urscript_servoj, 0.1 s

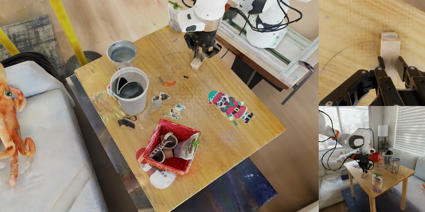R joints 4 -8 -4 -130 -1 121 -13, 493 -1 41, -1 0 -100, -26 97 0, 25. Camera 985 340 775, -30 -35 -89, -75 66 -1
servoj([0.0706, -0.1436, -0.0680, -2.2644, -0.0173, 2.1186, -0.2293])
rq_move(183)

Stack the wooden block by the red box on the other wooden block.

servoj([0.0710, -0.1621, -0.0676, -2.2767, -0.0152, 2.1128, -0.2238])
rq_move(255)
